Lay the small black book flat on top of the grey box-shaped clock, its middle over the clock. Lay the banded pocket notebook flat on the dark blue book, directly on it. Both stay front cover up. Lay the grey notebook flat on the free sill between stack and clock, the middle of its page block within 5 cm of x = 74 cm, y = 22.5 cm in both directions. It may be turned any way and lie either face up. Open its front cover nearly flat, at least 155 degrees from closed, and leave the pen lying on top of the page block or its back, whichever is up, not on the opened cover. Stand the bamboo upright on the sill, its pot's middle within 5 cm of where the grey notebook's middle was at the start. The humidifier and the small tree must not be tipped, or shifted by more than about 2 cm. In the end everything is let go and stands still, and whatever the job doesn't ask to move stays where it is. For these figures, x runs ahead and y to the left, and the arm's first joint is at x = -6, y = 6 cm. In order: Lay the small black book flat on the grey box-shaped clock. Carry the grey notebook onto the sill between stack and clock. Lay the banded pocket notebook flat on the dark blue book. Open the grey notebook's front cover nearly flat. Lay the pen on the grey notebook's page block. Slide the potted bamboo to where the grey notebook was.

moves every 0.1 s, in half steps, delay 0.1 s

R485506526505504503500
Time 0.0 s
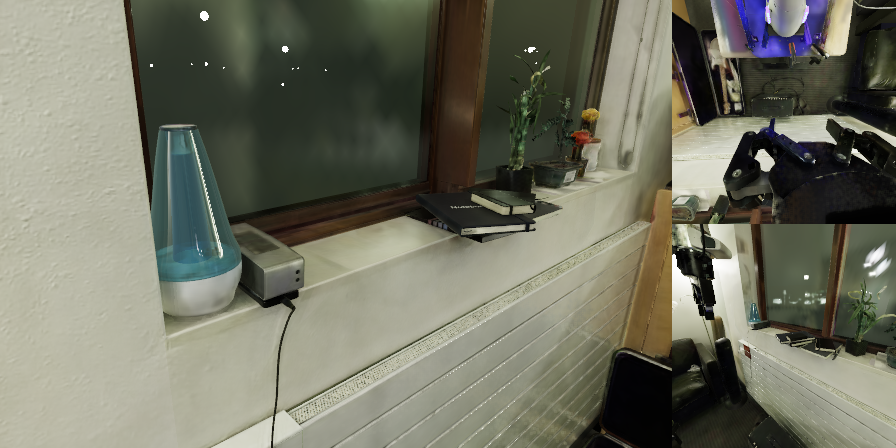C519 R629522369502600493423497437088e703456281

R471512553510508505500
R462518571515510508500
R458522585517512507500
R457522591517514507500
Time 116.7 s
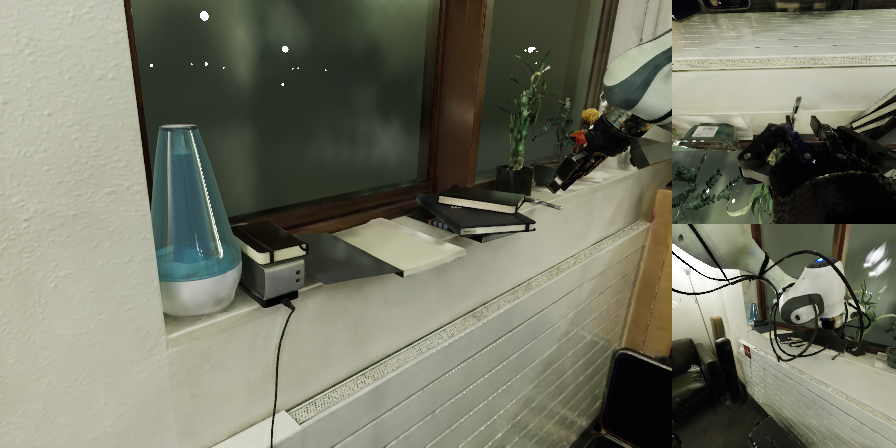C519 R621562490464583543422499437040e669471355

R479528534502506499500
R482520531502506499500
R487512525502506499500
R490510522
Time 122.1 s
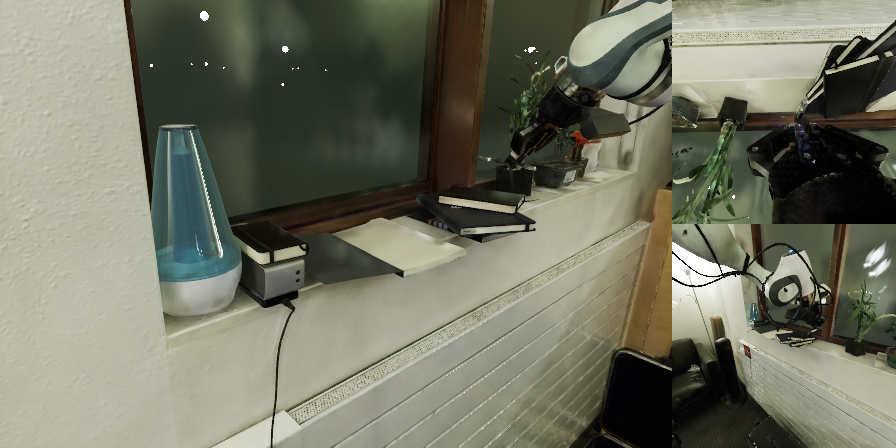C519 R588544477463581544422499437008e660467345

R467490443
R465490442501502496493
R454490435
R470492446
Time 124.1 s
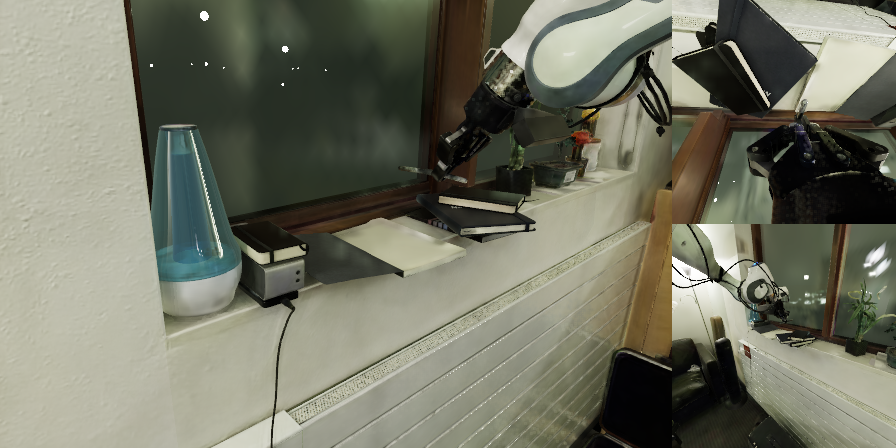C519 R544543441458582540430498429008e649465334

R430526463503498495492
R447528477
R455544483
R456556487
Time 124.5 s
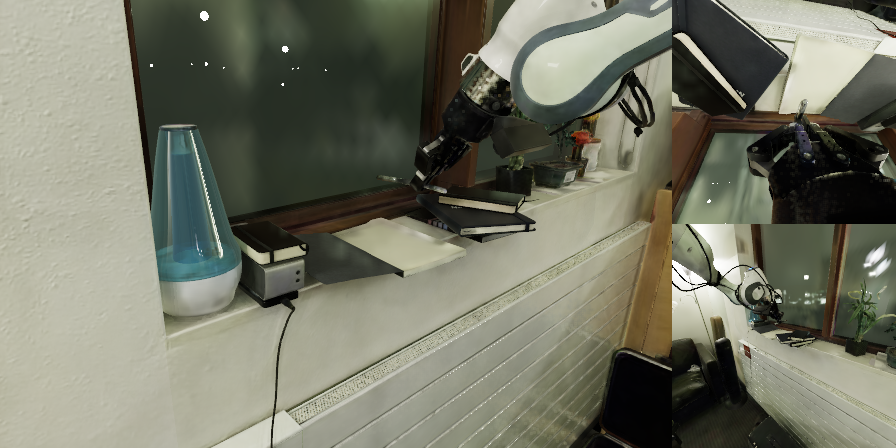C519 R536546434458582538431499427008e646467334

R466548492
R469552495
R474550498
R477548501
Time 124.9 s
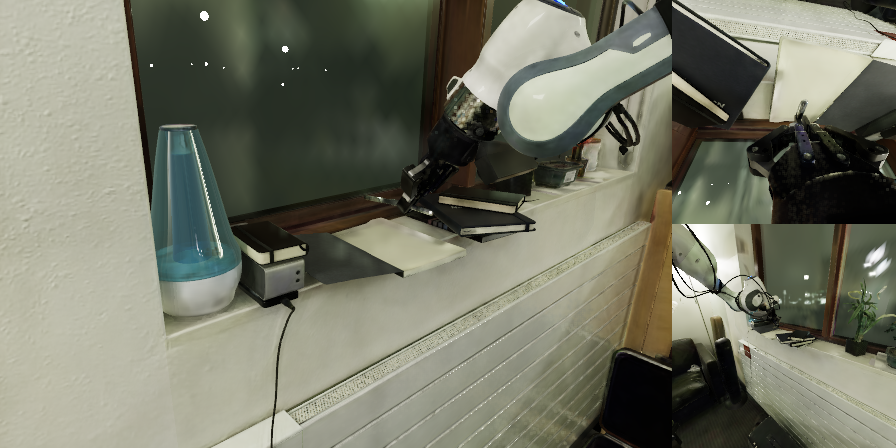C519 R530556430458582538432498427008e642470335

R482536504
R487532506
R490526509
R495522510
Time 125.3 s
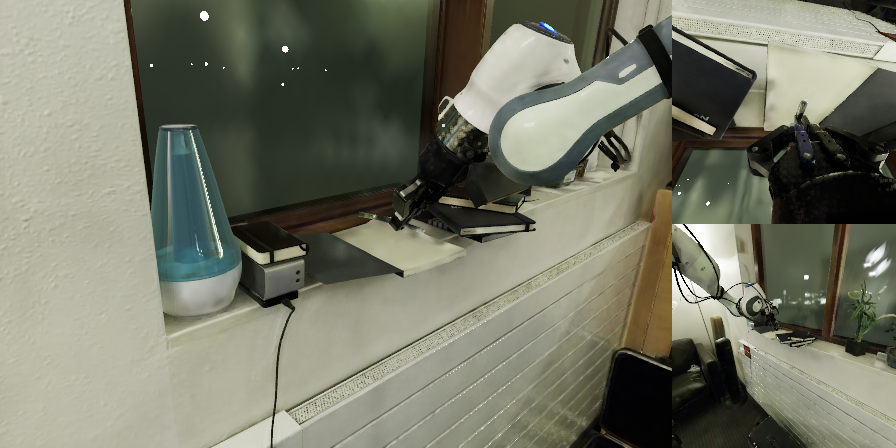C519 R527562429458582538431498427008e639473336

R495518510
R497510509
R497510509
R497512511
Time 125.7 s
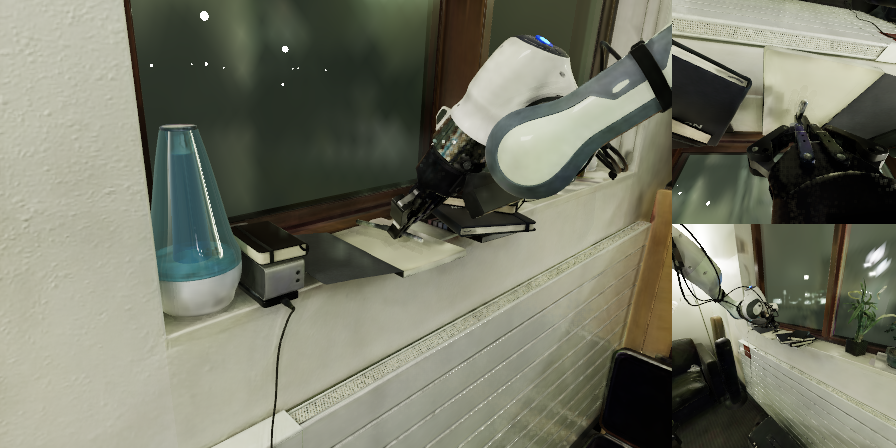C519 R527565429458582538431498427008e638474336

R499514511
R499516511
R499510511
R499504511
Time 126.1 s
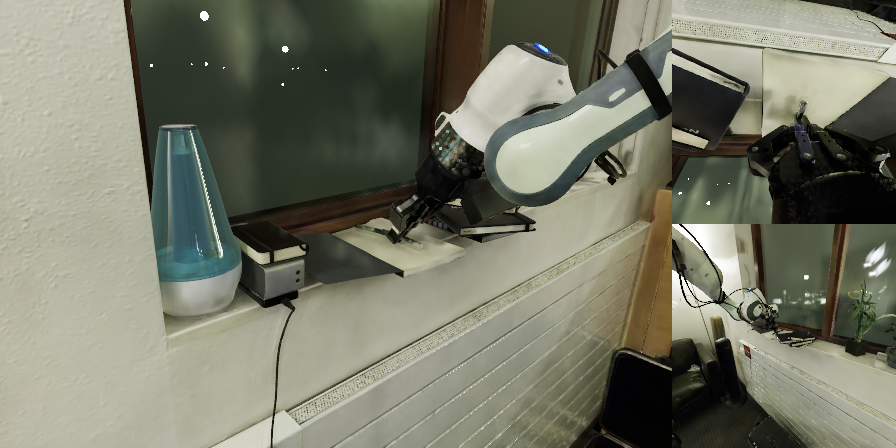C519 R527567429458582538431498427008e637475337

R501500508
R501500508
R501500508
R501500508
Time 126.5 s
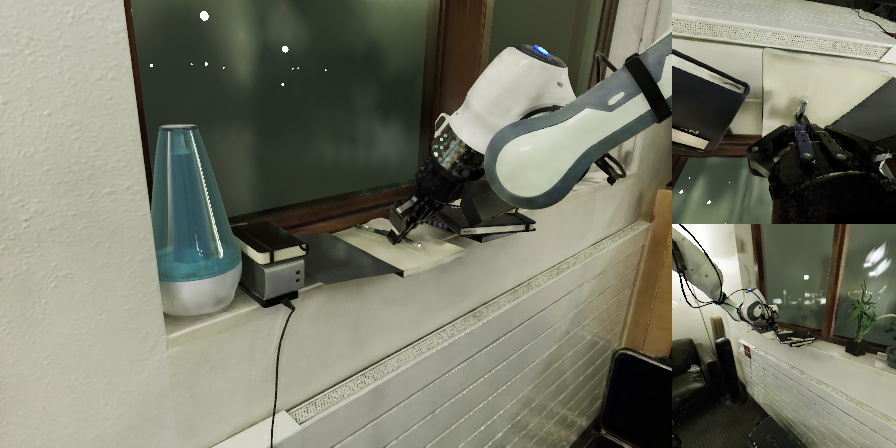C519 R527567429458582539431499428008e637475337

R499500504
hold
hold
hold
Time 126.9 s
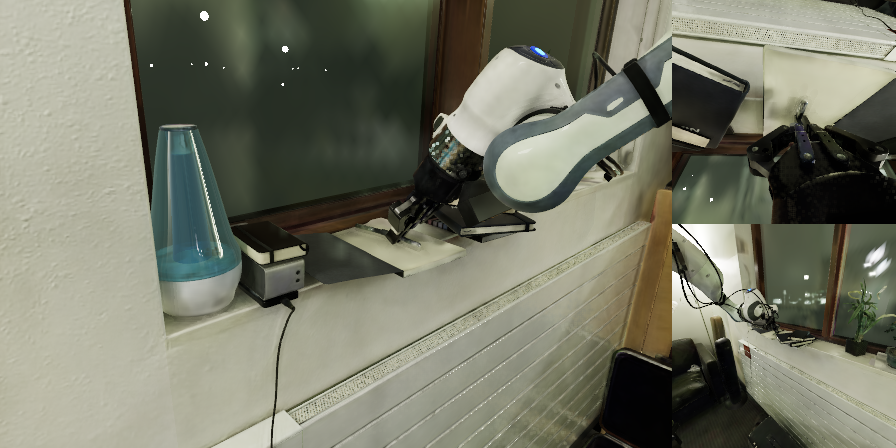C519 R526567430459582540430500428008e636476337

hold
hold
R502500499497500499523
R502500499497500499523
R502500499497500499522
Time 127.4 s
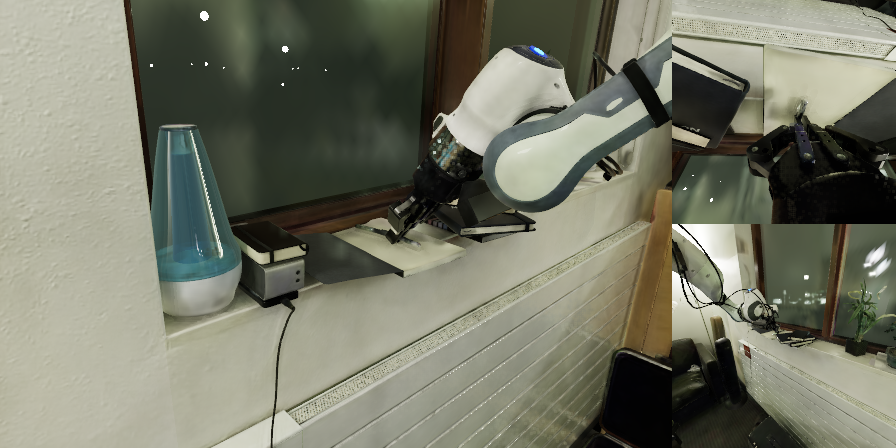C519 R527567430459582540430500428018e636476337

R502502499498498501513
hold
hold
hold
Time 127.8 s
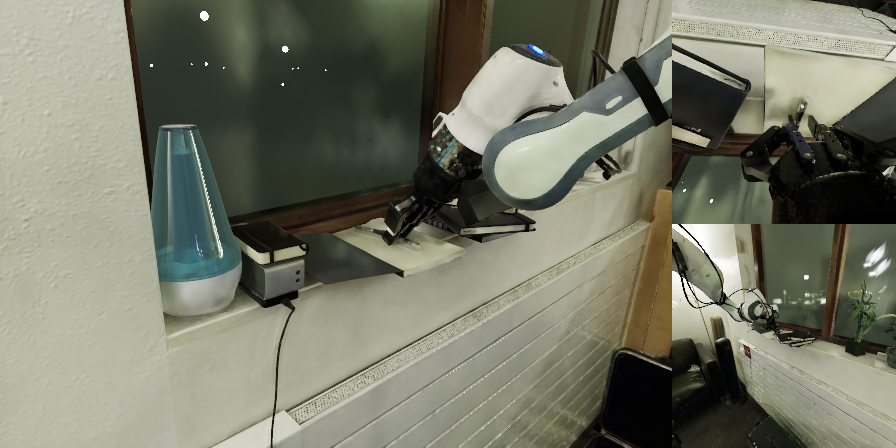C519 R527567431460582540430500429031e636476337

hold
hold
hold
hold
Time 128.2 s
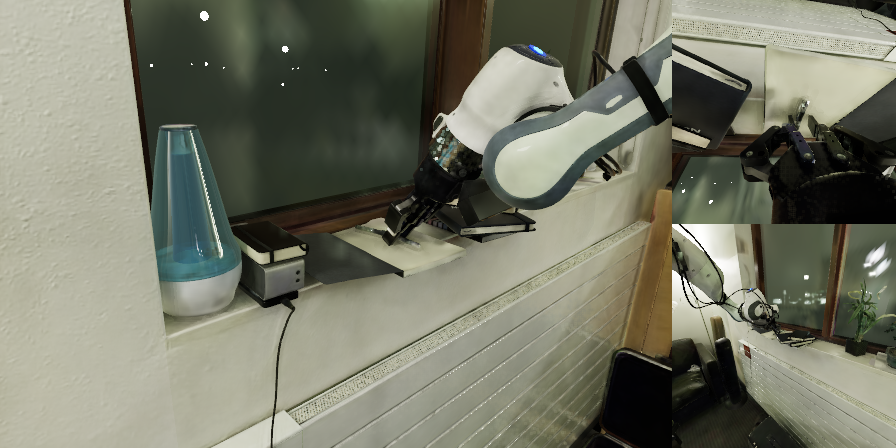C519 R527567431459582539431500428031e636476337

hold
hold
hold
hold
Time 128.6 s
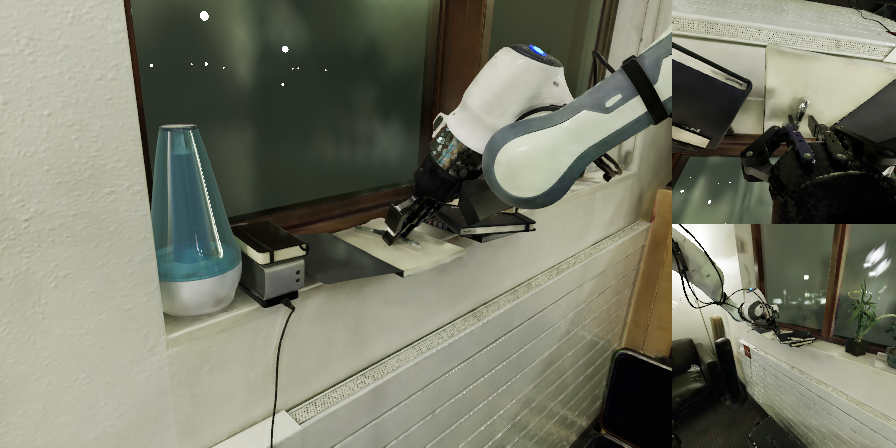C519 R527567431459582539431500428031e636476337

hold
R510464486
R521426472
R532392461
R547372450
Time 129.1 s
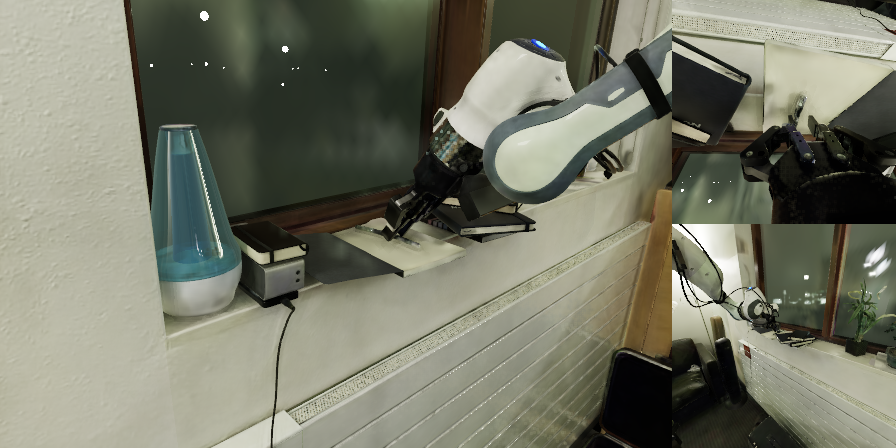C519 R526563430458582540431499428031e638474336

R565374452499504496500
R578386461501506496500
R594416485503510497540
R605442507506514498540
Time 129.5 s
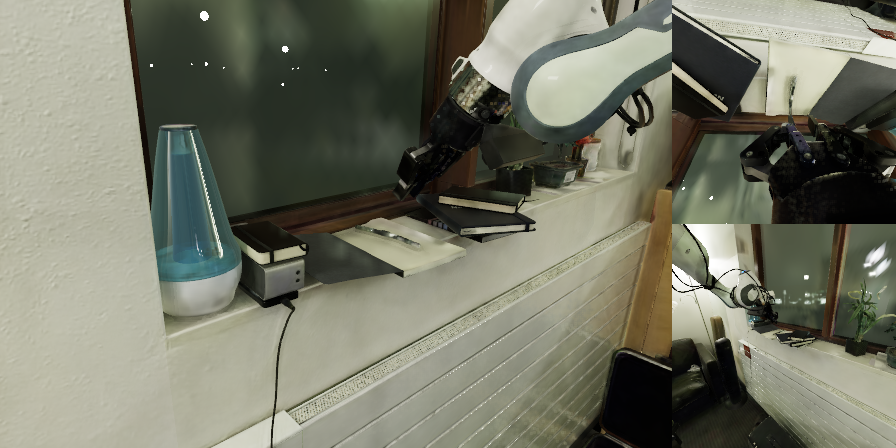C519 R532543426457581540431499428033e647465329

R597466515506514498540
R596478526506516500540
R592484534508516504536
R595486541510518505527
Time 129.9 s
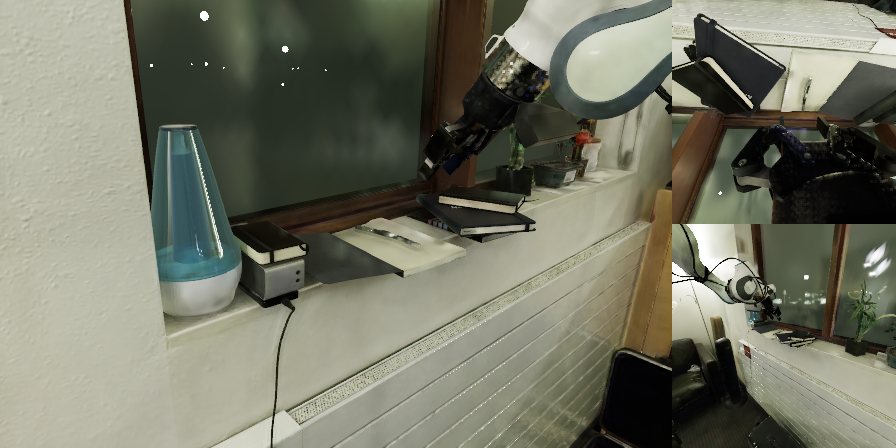C519 R545539430459580545427500432070e654460326

R577488532508514504518
R577486532508516506510
R578482534508516506500
R587482542509518508500
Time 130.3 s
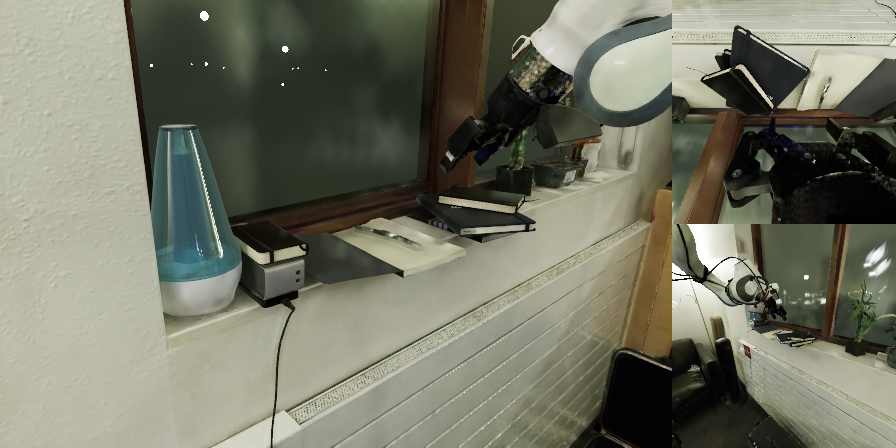C519 R554538436460577550423501436088e657459326

R575484531508514506500
R577484532508514506500
R578484534508514506500
R584482541508516506500
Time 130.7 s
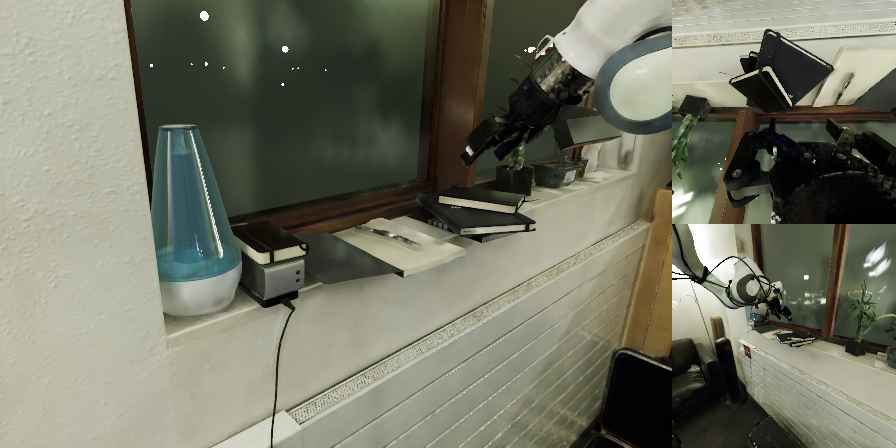C519 R564537443462574555419502441088e660458326

R571484532506514506500
R572486534506514506500
R573486538506514506500
R581488544509516508500
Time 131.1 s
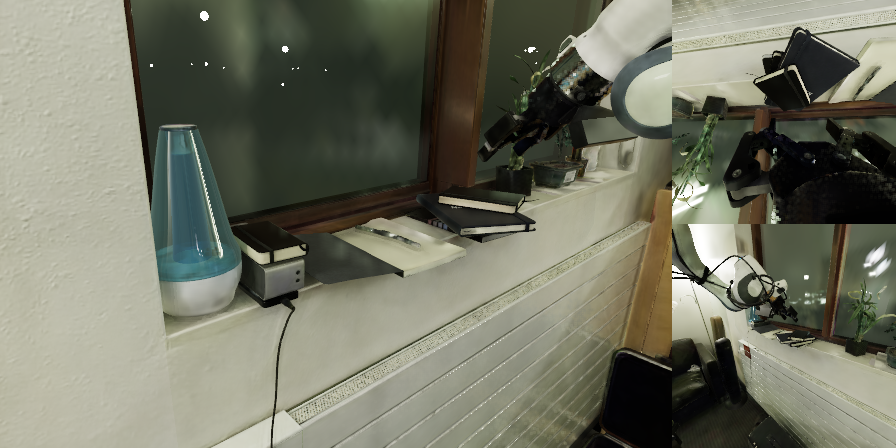C519 R574536450464571560415502447088e662457326

R565488534508512506500
R564492536508512506500
R563494541506512506500
R571496551508514506500
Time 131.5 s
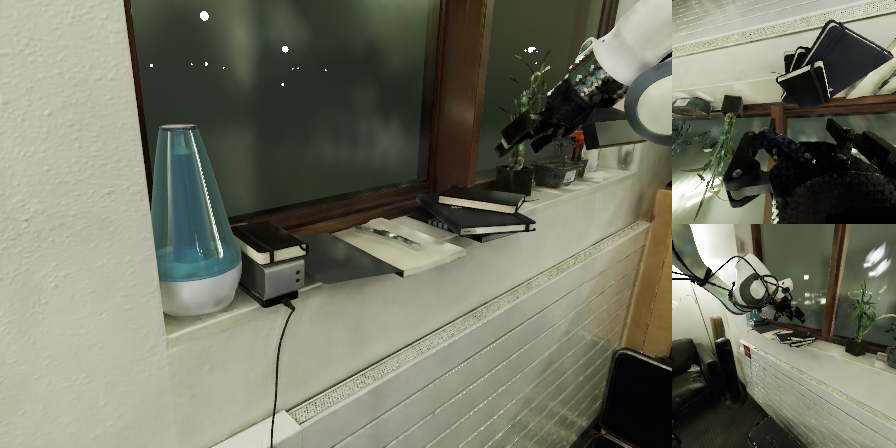C519 R584535457466568565412502452088e664457327

R555498541506510506500
R553502548508510506500
R551508555508510506500
R555512567508510506500
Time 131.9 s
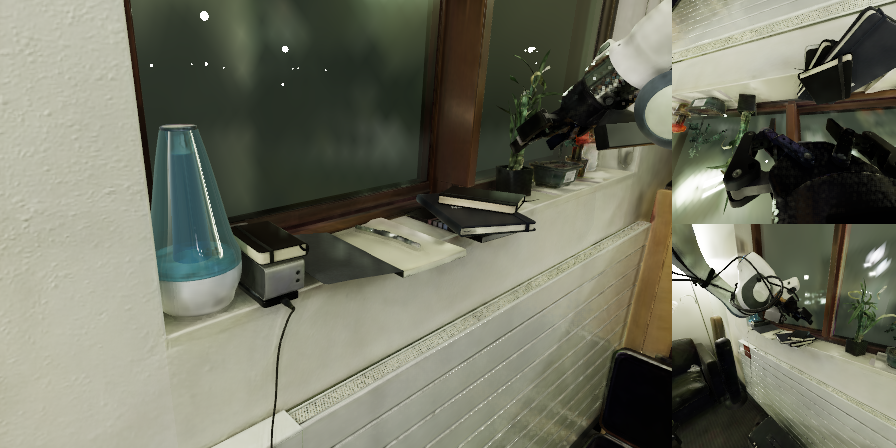C519 R593535464468565569410501457088e664458329

R540510552506508505500
R536510562508508504500
R534510569509508503500
R539512582509508503500
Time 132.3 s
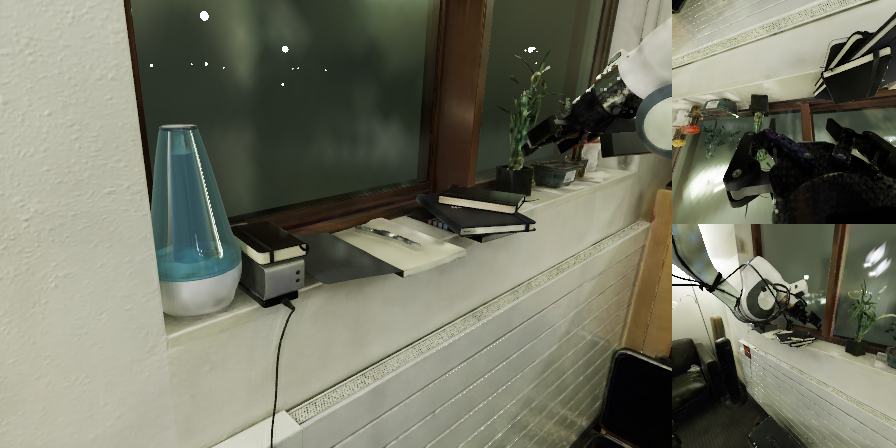C519 R602538471470563572408500461088e664459334

R529512571509506503500
R528514575509504503500
R527516579509504503500
R532518587509506503500
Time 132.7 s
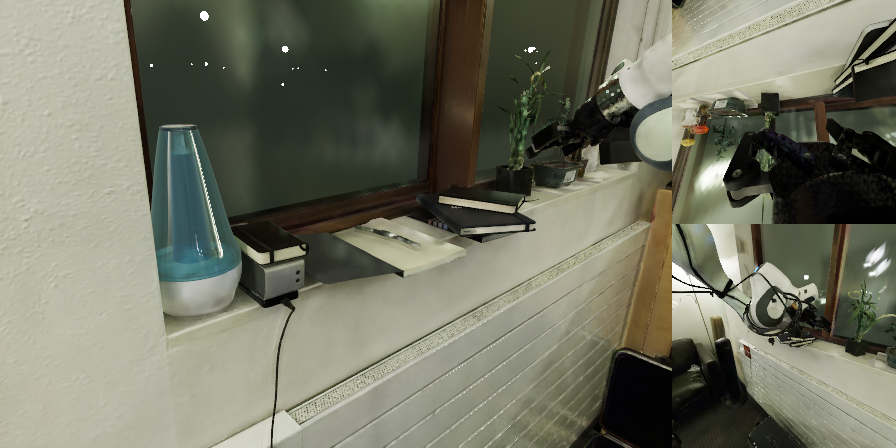C519 R608540480472560575407500464088e664463340

R527514578509506503500
R520514571509504503500
R514512563507502502500
R509508556507502502500
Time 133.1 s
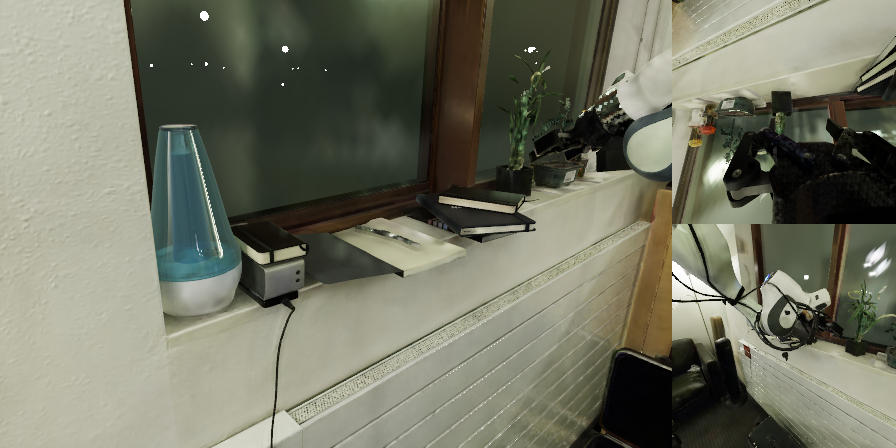C519 R614544490473557577405500467088e664467347

R510504551507502502500
R506502544507502502500
R504502539507500502500
R502500533
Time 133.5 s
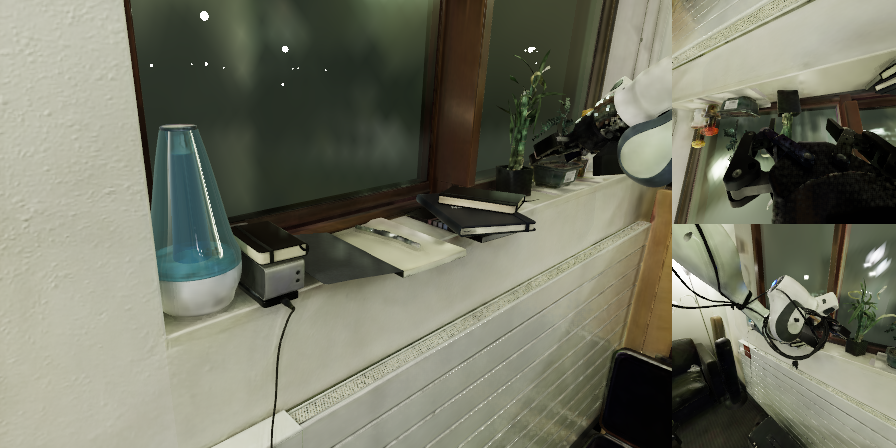C519 R616546495474556579405500469088e664470351

R501500531
R503498530504500501500
R503498529
R500498525
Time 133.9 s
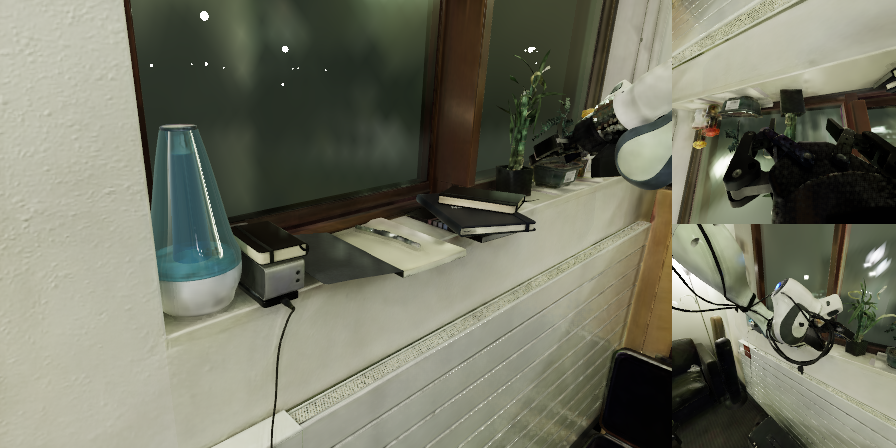C519 R618547498474555580405499470088e664472354

R496498520
R494496514
R493496513
R493494511
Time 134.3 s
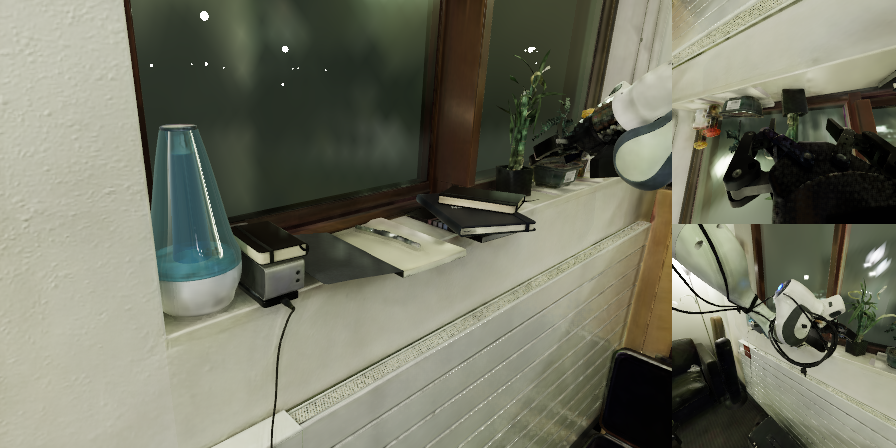C519 R618547500474555580405499470088e664473355

R495496510
R498498507
hold
hold
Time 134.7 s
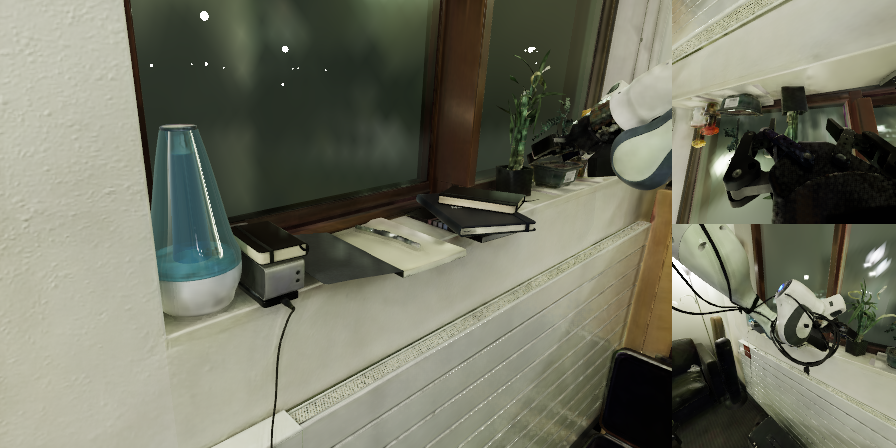C519 R618546501474554580405500469088e664473356

hold
hold
hold
hold
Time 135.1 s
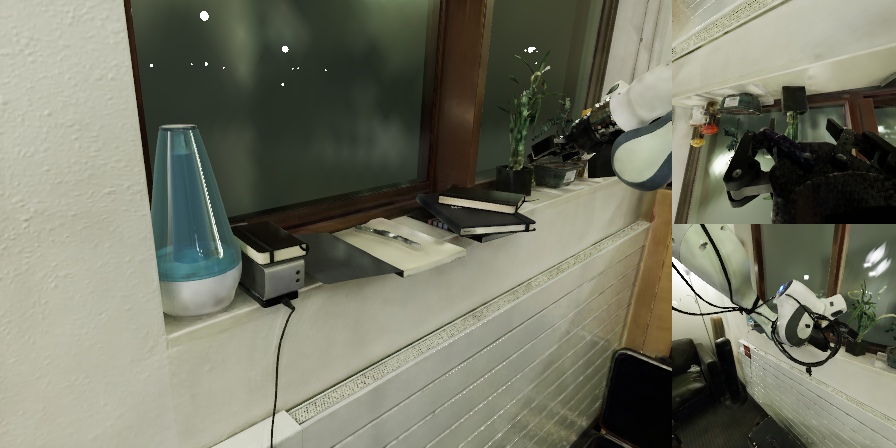C519 R618546501474554580405501469088e664474356

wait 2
R492514521
R485528547
R482538562
R480544569
R483540564
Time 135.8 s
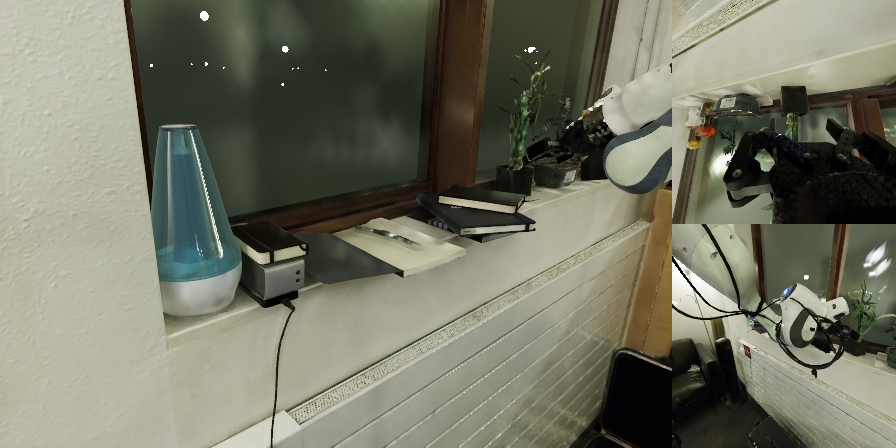C519 R616550506473553580405500469088e663478360

R483534558
R485528551
R485524547
R485524545
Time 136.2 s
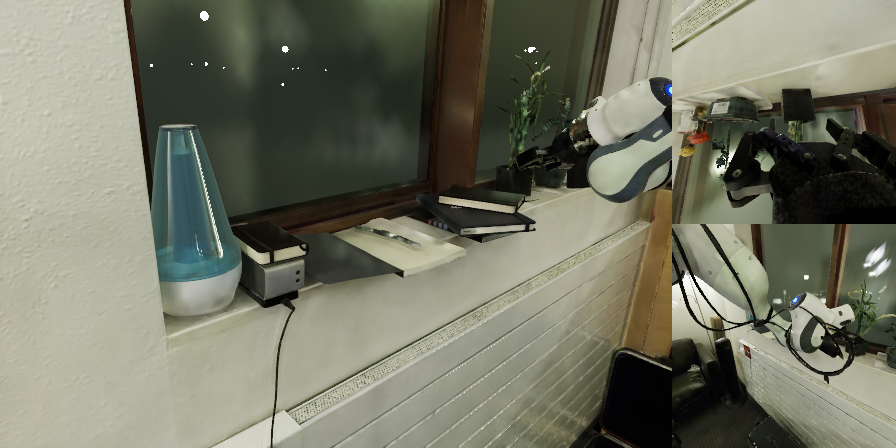C519 R614554513473553581405500469088e663485366

R485526545
R486524542
R487524538
R487520533
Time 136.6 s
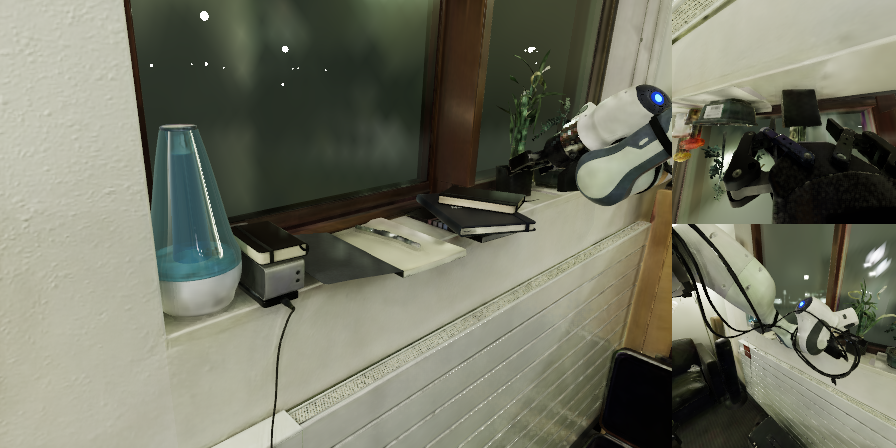C519 R613557518474553581405499469088e662491369

R489514524
R490512520
R491512519
R491514519
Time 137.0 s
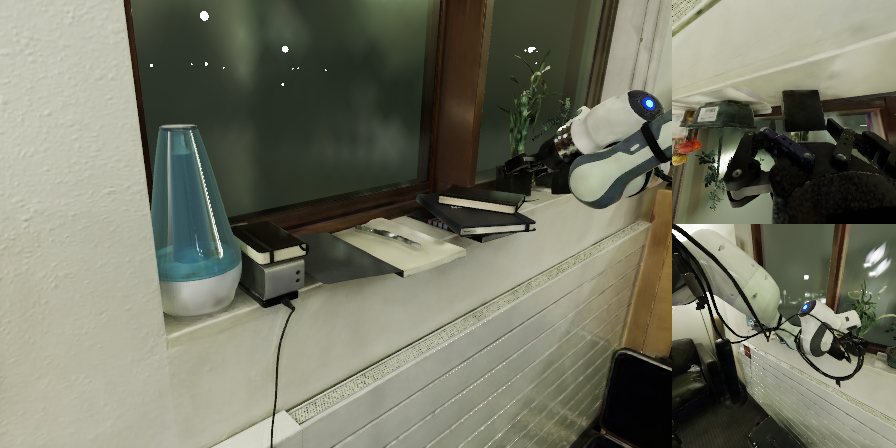C519 R612559521474553581405499470088e662495372

R490516520
R491514518
R491512511
R494508506
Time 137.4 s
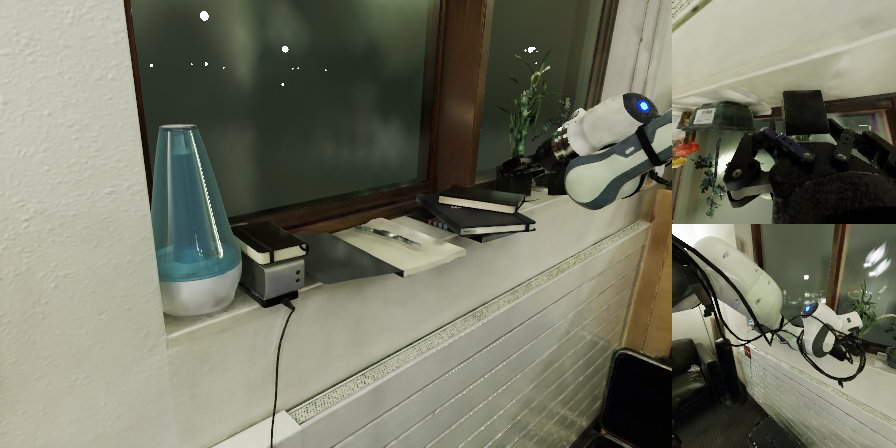C519 R611560523474552581405498470088e662497373

R495506504
R494506502
R494506502
R494506502
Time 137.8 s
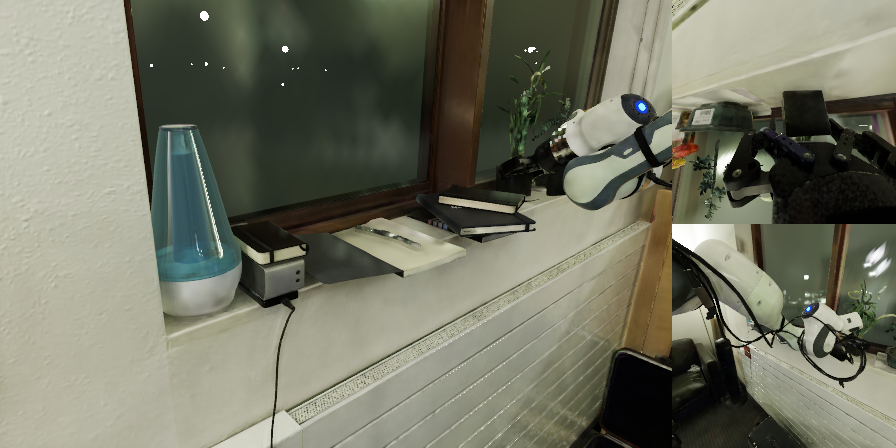C519 R611560524474553581405499470088e662499374

R496504501
hold
hold
hold
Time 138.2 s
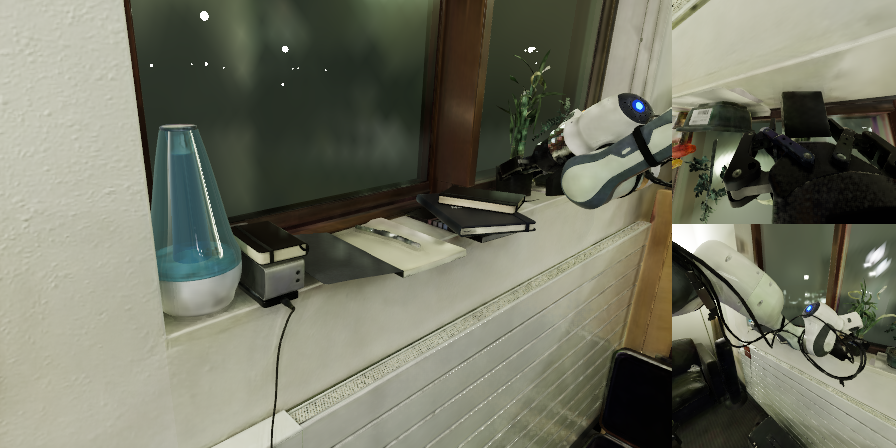C519 R611561524474554580405500469088e661499374

R499500498500502500460
R499500498500502500460
R499500498500502500460
R502500499500502500460
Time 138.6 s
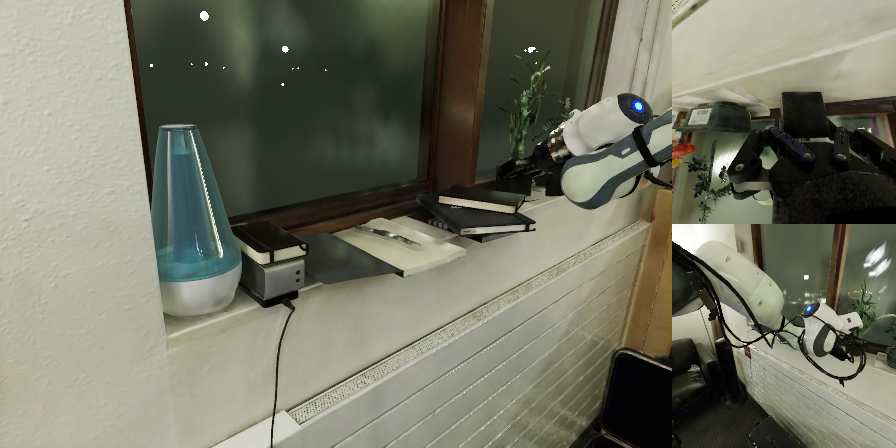C519 R610561524474554580405500469070e661499374

R502500499501502502460
R501502497501502502460
R501502497501502502460
R501500497499502503460
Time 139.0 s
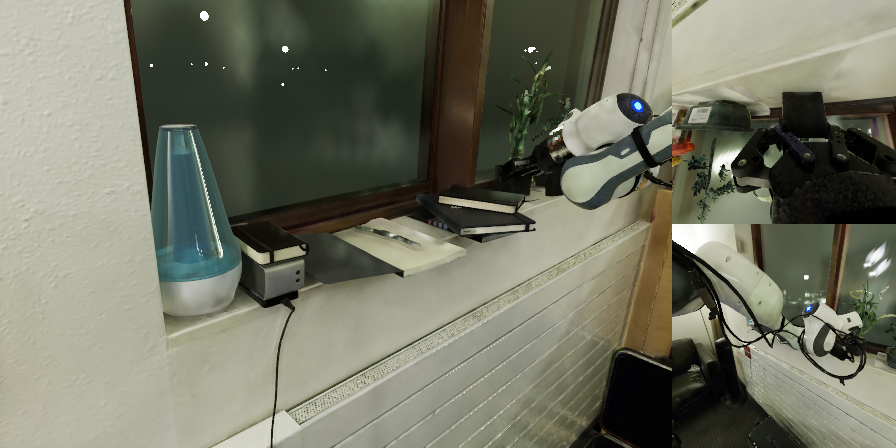C519 R610561524475554581405502469062e661499374

hold
hold
hold
hold
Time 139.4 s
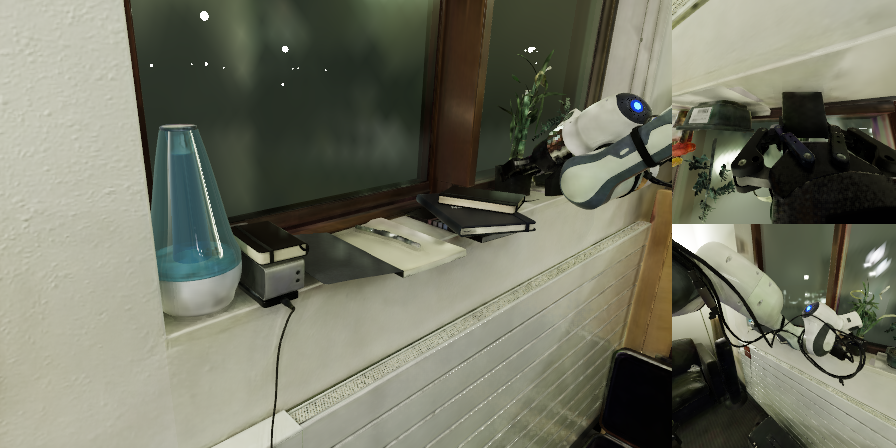C519 R610561524475554581405501470062e660499373

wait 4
R504484492
R508468487
R509460468
R507454448
R499454429502496499490
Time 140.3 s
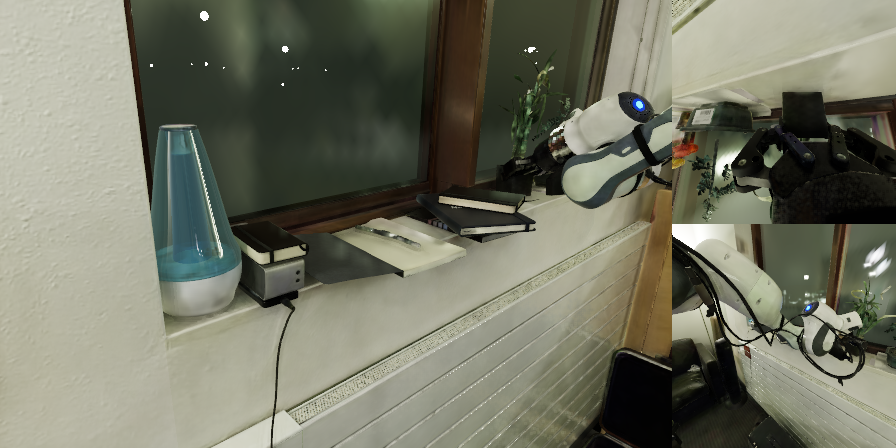C519 R611561522475555580405499470062e661496372

R492454414504494499490
R484454417504490499490
R482456422504486499490
R479454433506480498490
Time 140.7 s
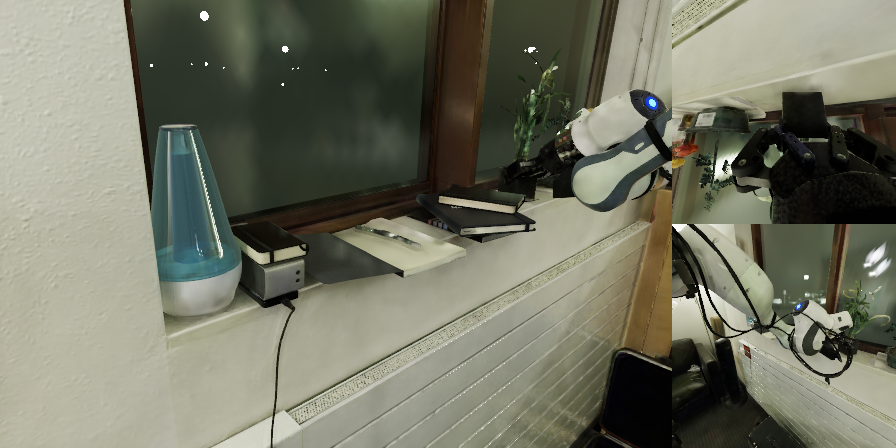C519 R609560513472555579405498468062e661490368

R476456443508476498490
R474456452507472496490
R474456458509470495490
R473458462509468495490
